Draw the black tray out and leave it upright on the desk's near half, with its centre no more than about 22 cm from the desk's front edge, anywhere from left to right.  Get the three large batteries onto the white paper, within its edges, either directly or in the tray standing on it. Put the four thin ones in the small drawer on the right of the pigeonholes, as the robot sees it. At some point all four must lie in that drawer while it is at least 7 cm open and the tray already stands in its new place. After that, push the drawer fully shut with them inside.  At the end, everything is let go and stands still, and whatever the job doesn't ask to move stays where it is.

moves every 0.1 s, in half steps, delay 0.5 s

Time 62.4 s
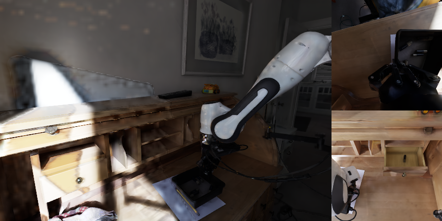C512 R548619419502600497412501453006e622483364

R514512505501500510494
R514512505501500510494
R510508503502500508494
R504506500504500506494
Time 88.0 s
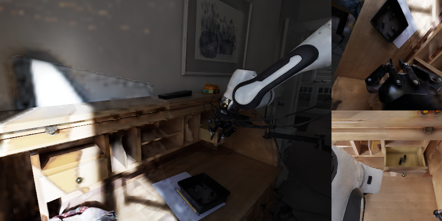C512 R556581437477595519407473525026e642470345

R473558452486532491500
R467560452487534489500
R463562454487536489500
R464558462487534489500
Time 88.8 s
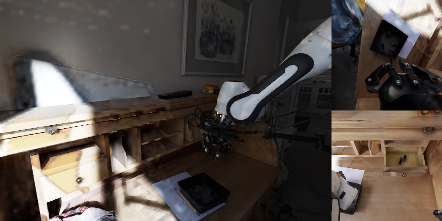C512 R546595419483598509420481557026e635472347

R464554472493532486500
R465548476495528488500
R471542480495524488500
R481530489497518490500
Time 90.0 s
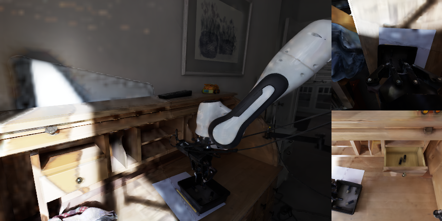C512 R532614403494600500446497584026e618480351

R496512502500506494500
R500508504500504494500
R502506506500504494500
R502504506500504494500
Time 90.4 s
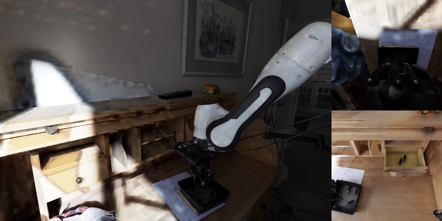C512 R531616401496600499449498586026e616481351

R502504506500504494500
R502504508
R502504506
R502504506
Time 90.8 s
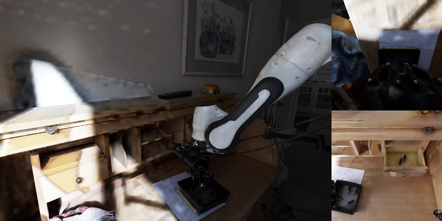C512 R530617401496600499451499587026e615482352

R502502504
hold
hold
hold
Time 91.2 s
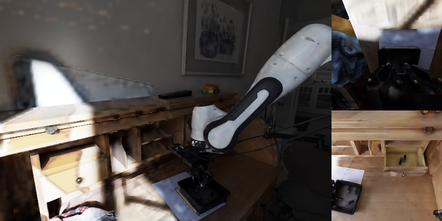C512 R530617401498600499452500588026e614483352

hold
R502524500500496500500
R502548502500492500500
R500564502500492500500
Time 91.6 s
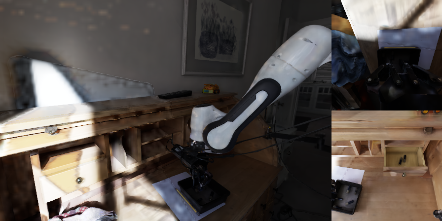C512 R530618402499600499452500588026e613483352

R496570504502494502500
R492562506502494504500
R490550505502494506500
R490538505502494506500
R490528505502494506500
R490522505502494506500
R490520503502494506500
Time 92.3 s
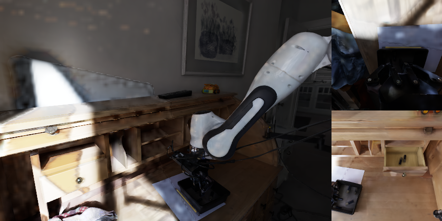C512 R532625401501600499452502588026e610486354

R490518503502494506500
R490518503502494506500
R490514503502494506500
R490512503502494506500
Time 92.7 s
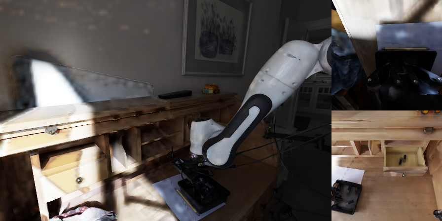C512 R532631401502600499452502587026e607489355

R490510503502494506500
R490506503500494506500
R490506503500494506500
R492504504500494506500
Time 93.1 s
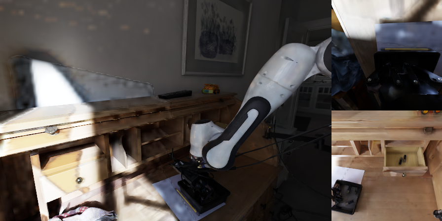C512 R532633401502600499451501587026e606490356

R492504502500494506500
R494504502500496506500
R496504498500498504474
R498502496500500502474
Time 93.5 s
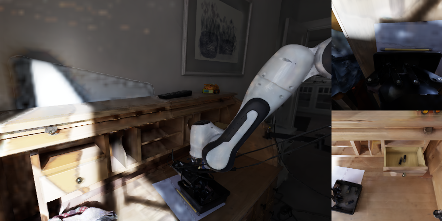C512 R531634401502600499451501587026e606490356

R500500494498500502476
R500500494498502502486
R502500496498502502490
R502500496500502500490
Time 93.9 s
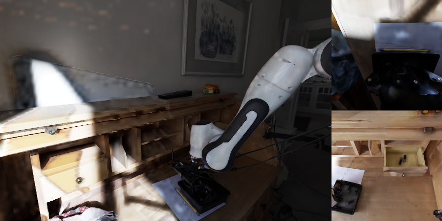C512 R531635402500600500449500586025e605491357

R504500496500500500490
R504500496
R504500496
R504500496
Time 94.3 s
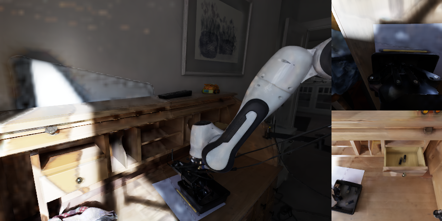C512 R530635402499600500449500586010e605491357

R504500496
R506484498
R510468499
R512426501
R514386505
R522358495
